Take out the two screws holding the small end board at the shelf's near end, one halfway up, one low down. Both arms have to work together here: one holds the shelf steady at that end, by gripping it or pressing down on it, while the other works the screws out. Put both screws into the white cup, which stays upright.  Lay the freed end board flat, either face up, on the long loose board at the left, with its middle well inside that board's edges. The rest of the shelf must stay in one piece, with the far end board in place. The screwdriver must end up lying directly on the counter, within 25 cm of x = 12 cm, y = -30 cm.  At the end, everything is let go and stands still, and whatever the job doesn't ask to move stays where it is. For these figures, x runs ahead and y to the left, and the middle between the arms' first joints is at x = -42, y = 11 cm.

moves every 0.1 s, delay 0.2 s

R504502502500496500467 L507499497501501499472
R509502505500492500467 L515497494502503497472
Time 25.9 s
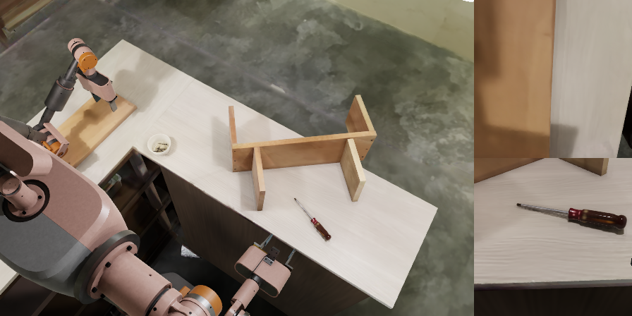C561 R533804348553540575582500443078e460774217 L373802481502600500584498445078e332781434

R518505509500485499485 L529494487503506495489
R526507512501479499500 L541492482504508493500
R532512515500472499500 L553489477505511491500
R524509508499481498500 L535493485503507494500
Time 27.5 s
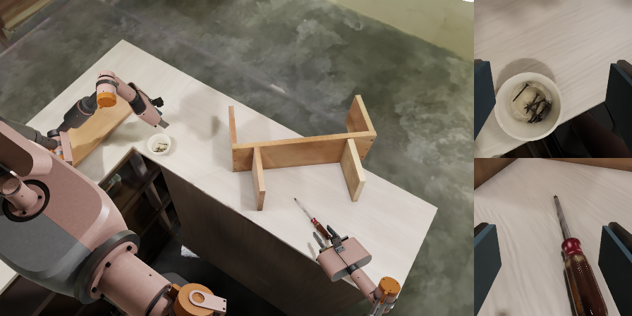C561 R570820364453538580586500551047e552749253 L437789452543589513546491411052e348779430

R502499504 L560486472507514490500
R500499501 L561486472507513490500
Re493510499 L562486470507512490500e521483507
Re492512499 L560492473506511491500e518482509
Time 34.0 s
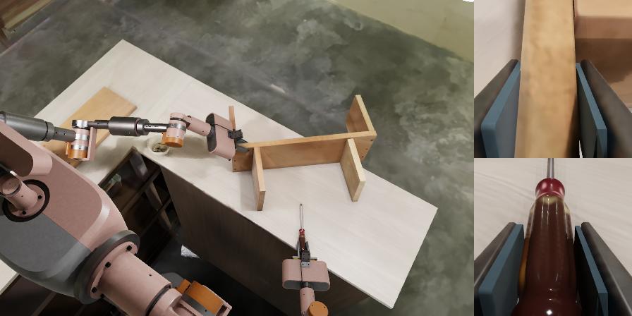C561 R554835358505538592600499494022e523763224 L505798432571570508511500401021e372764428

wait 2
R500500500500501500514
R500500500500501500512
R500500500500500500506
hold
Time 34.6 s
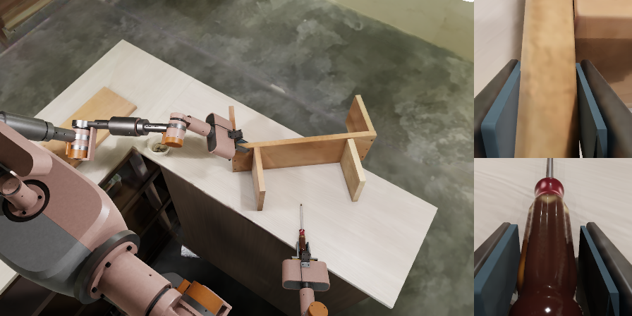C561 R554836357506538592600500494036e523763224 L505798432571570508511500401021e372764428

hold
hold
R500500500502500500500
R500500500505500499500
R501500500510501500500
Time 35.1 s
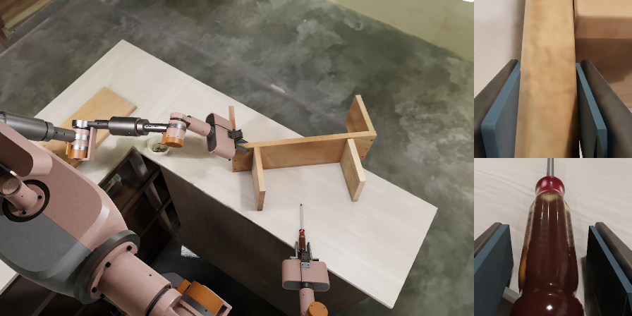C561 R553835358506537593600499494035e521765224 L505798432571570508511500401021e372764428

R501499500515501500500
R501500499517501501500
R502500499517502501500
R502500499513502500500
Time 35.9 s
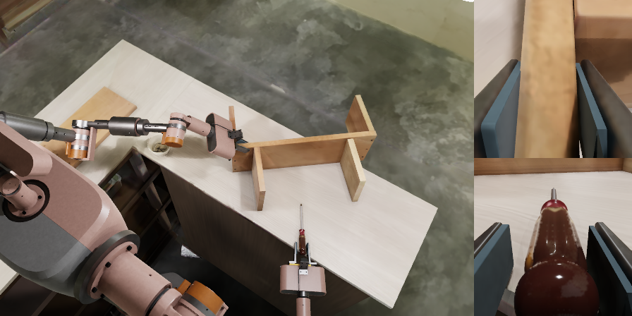C561 R553836358506507600600500494035e504781233 L505798432571570508511500401021e372764428

hold
hold
R500501499
R500503500
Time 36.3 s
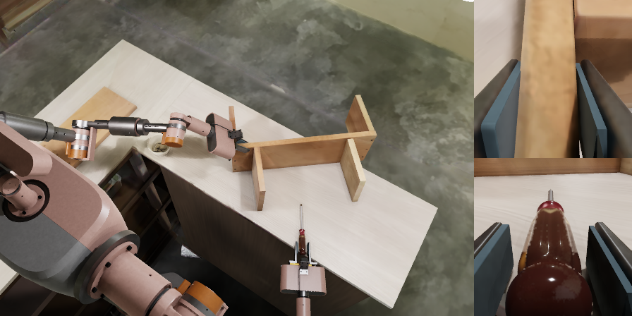C561 R554835358507507599600499493035e503781234 L505798432571570508511500401021e372764428

R500504500
R500504500
R500500500
R500500500
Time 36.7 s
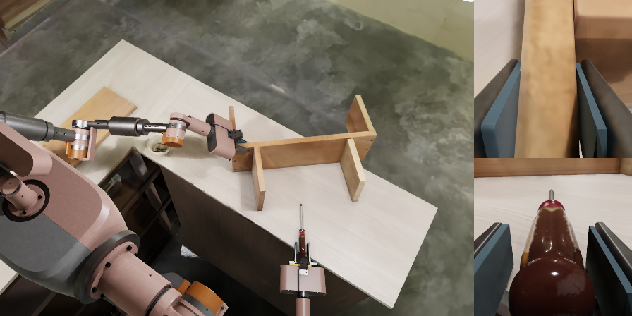C561 R553836358507506600600500493035e503782234 L505798432571570508511500401021e372764428

hold
hold
hold
R500500500500500500466
R500501500500500500466
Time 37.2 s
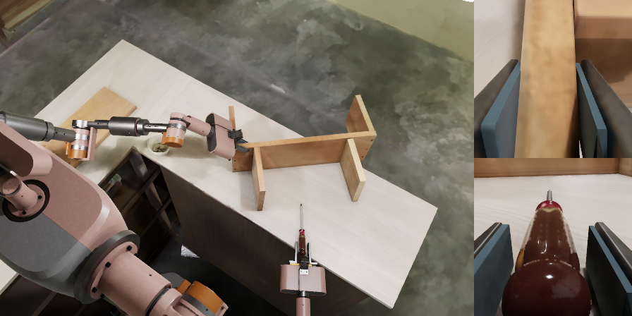C561 R554836358507506600600500493035e503782235 L505798432571570508511500401021e372764428

R500500500500500500479
R500500500500500500479
R500500500500500500479
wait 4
R499494499500499501490
R497488498500499502490
R488481490501497509490
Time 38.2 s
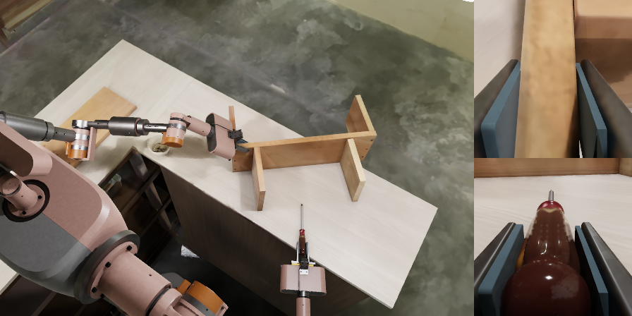C561 R553835358507507600600500493023e503781233 L505798432571570508511500401021e372764428

R480477483502496515490
R468477475502493523490
R458477470503492531490
R449481470502493535490
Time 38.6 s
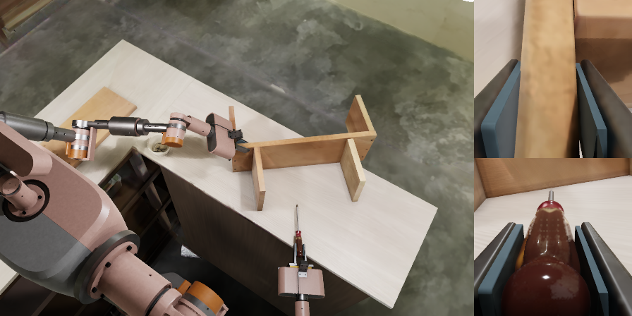C561 R546827352500505600597523499023e504775224 L505798432571570508511500401021e372764428

R444485474501494536490
R440488484499496536490
R439489492498498536490
R445491509497499536490
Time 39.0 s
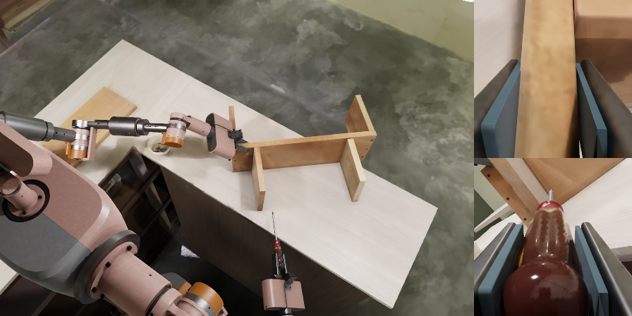C561 R525820342491501600572569506023e503767214 L505798432571570508511500401021e372764428

R453492522496499536490
R464493540497499536490
R472494552497500535490
R479495557498500531490
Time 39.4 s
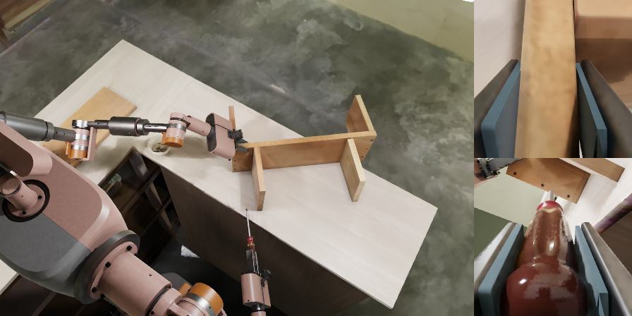C561 R506818350490501600526597501023e502766213 L505798432571570508511500401021e372764428

R481495557498499529490
R486496550499499521490
R489496543500500514490
R493498532500500508490
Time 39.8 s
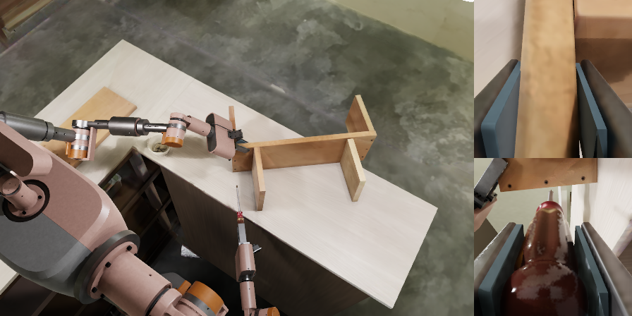C561 R498816372490501599485599498023e505775224 L505798432571570508511500401021e372764428

R496498524
R498498515
R499499510
R500500505
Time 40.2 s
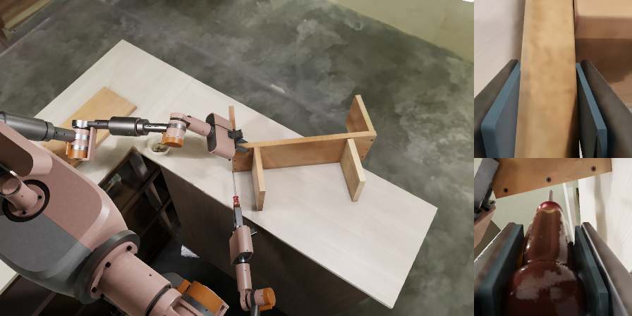C561 R497815382490500600478598498023e506780233 L505798432571570508511500401021e372764428

hold
hold
hold
hold
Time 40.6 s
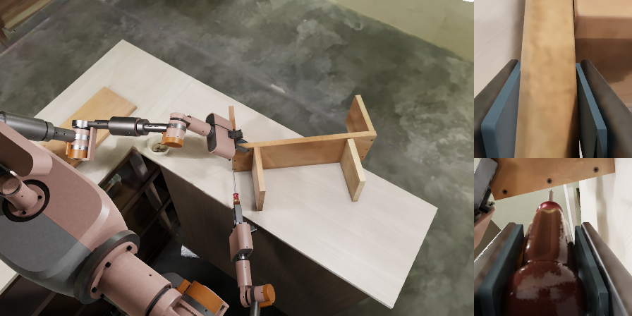C561 R497816384490500600478598498023e507781234 L505798432571570508511500401021e372764428

R500499502
R501499504
R501500506
R501500506
R501500506
R502500505
R502500505
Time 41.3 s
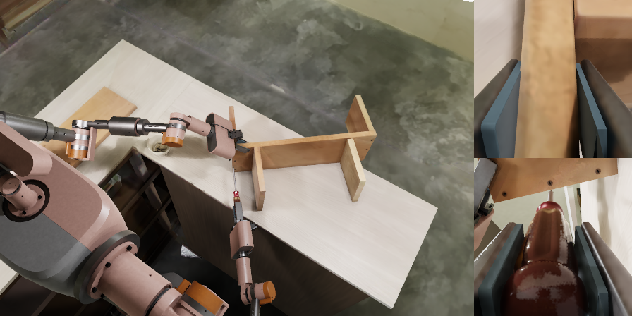C561 R497816386490500600478598498023e507782236 L505798432571570508511500401021e372764428

R501500504
R501499505
R502500505
R502500505
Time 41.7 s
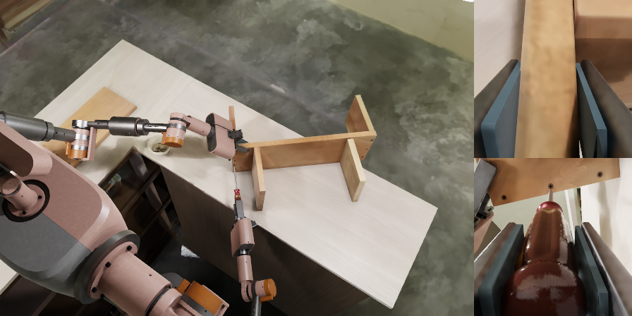C561 R498815388490500600478598498023e508782238 L505798432571570508511500401021e372764428

R501500505
R500500504
R500500504
R499500504
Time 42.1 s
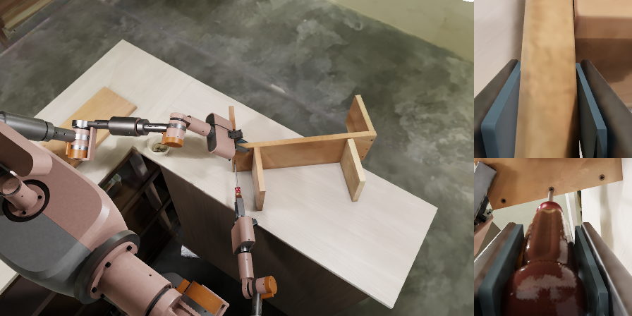C561 R498815390490500600478598498023e509783239 L505798432571570508511500401021e372764428

R499500504
R499499504
R500500500
R500500500
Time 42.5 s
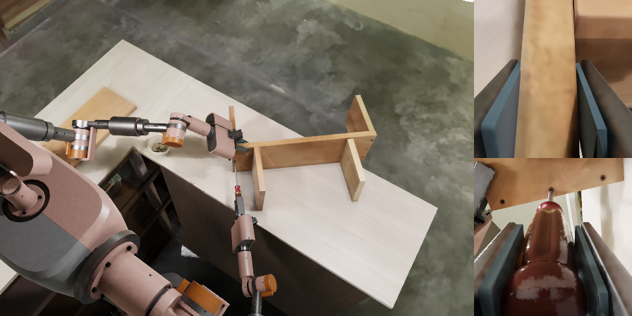C561 R498816391490500599478598498023e509783240 L505798432571570508511500401021e372764429

hold
hold
R501500500
hold
R502501501
R502501501
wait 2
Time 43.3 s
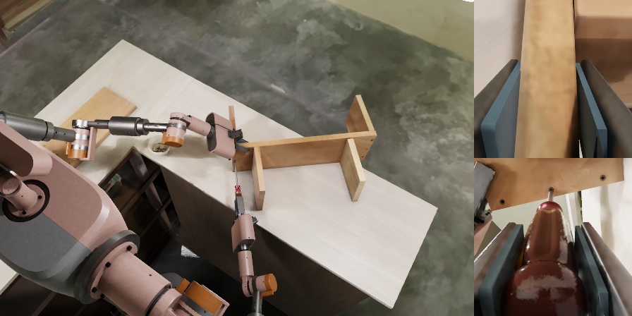C561 R498816391490500599478598498023e509783241 L505798432571570508511500401021e372764429

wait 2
R502500500
R503500500
R503501500
R503501500
R503501500
hold
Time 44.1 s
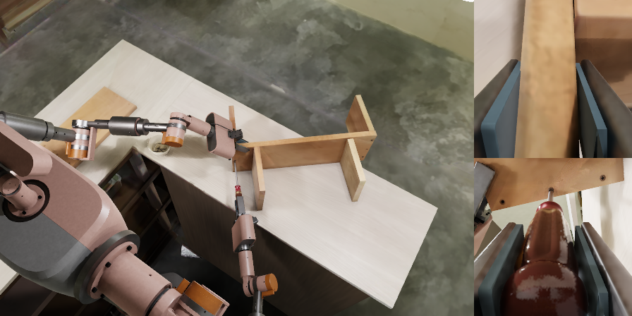C561 R499816391489500599478598498023e509783241 L505798432571570508511500401021e372764429

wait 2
R500501500500500494490
R500501500501500488490
R501500501502500480490
R501500501503501474490
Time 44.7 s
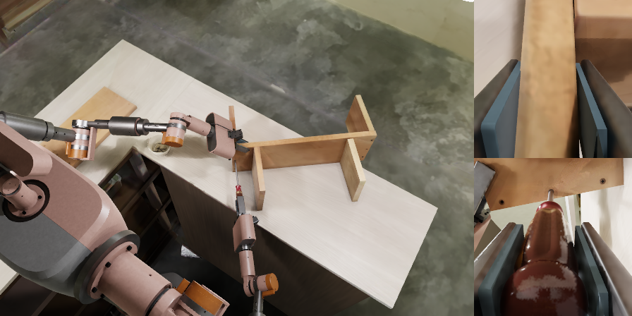C561 R499816391489500599487599499023e508783241 L505798432571570508511500401021e372764429

R501500501504501461490
R500500502505500451490
R500499502505500447490
R501499502506501447490
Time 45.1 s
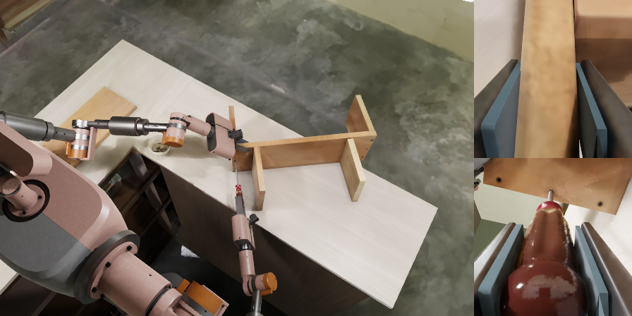C561 R499816392489500599542591505023e504785241 L505798432571571508511500401021e372764429

R501500501506501447490
R501501499505501447490
R501500498505501447490
R500499500505500447490
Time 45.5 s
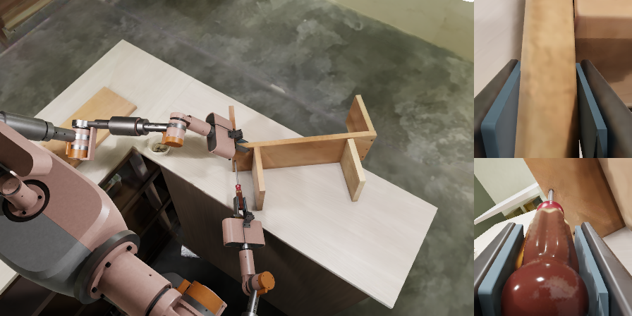C561 R499816392489500599594531510023e495788241 L505798432570571508511500401021e372764429

R501500501505500447490e483505503
R501500500506501446490
R500499499506501447490
R500499499505500448490e480504503
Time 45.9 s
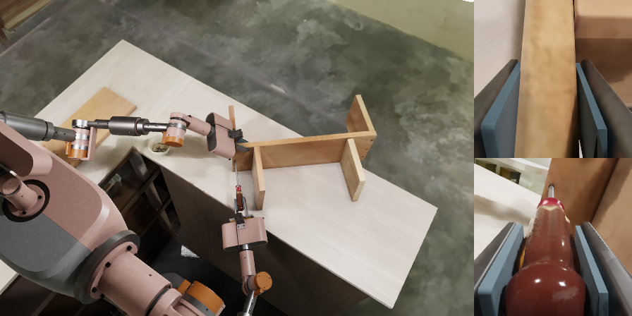C561 R499817391490501599587451509023e487790242 L505798433570571508511500401021e372764429

R500499499505500448490e483503504
R500499500506500447490
R500499501506500448490
R500500501506501448490
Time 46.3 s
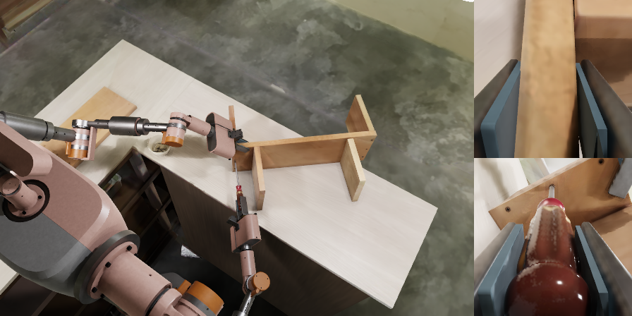C561 R500816391490500600524403503023e479791244 L505798433570571508511500401021e372764429

R500500501503501470490
R500500499500500494490e500500500
R499500498
R499500498
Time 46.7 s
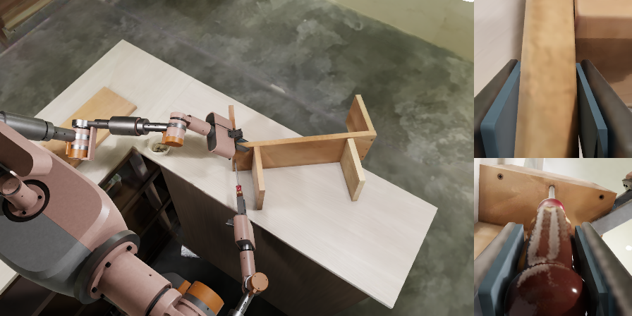C561 R500816391490500600480402498023e474792245 L505798433570571508511500401021e372764429

R500500500
R500500500
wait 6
R500500499
R500500498
R501500494500500504490
R501500490499500508490
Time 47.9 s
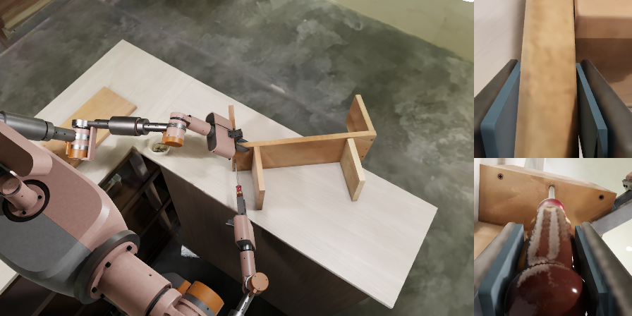C561 R500816391490500599480402498023e474792244 L505798433570571508511500401021e372764429

R502501485498500519490
R502501481497500529490
R502502481495501541490
R501503483494501549490
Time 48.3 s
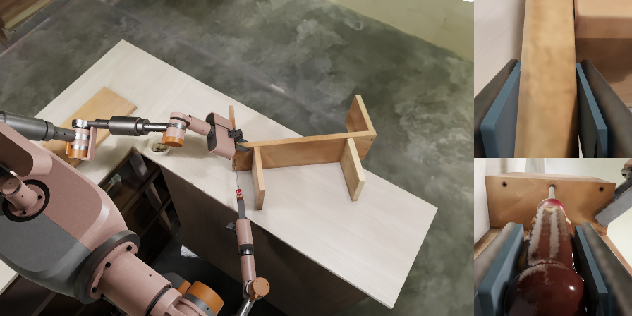C561 R500816385490500599507400501023e476790240 L505798433570571508511500401021e372764429

R499505488494501552490
R499506493493501553490
R498507496493501552490
R498506497493501552490
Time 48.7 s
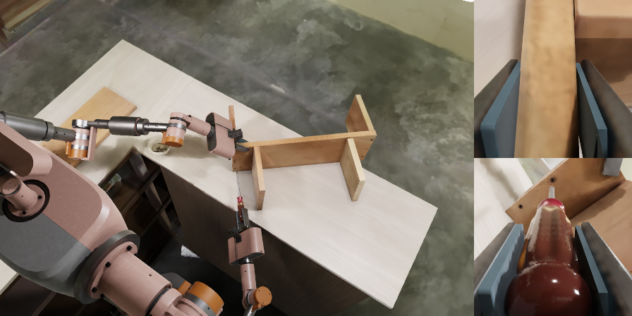C561 R500818380491502600575435508023e483786233 L505798433570571508511500401021e372764429

R498506497493502553490e531491493
R498507496494502553490
R498507496494502553490
R499507497493503553490
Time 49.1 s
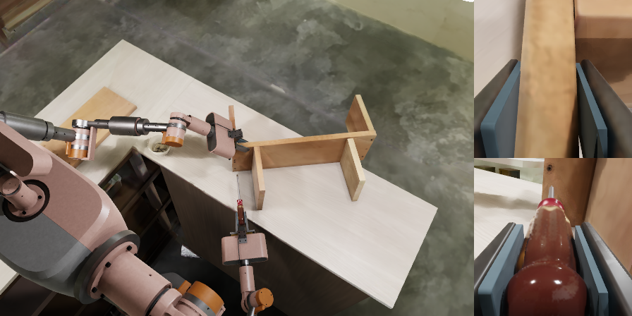C561 R500820379491505600599510508023e493783230 L505798433570571508511500401021e372764429

R499507497493503553490
R498507497494504553490
R498507497494504553490
R498506497493504553490e525491502
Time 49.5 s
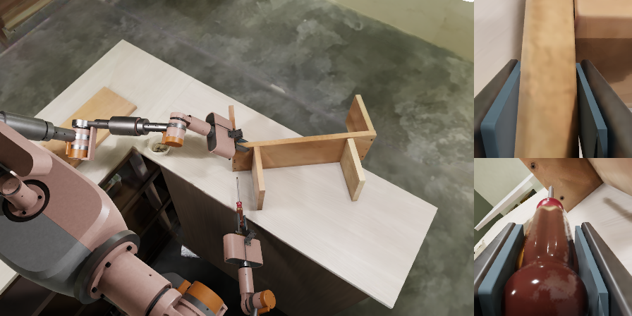C561 R499823378492507599561579499023e502780230 L505798433570571508511500401021e372764429

R499506500494503546490e524492505
R498506502495503541490
R498504508497502528490
R498503513498501517490
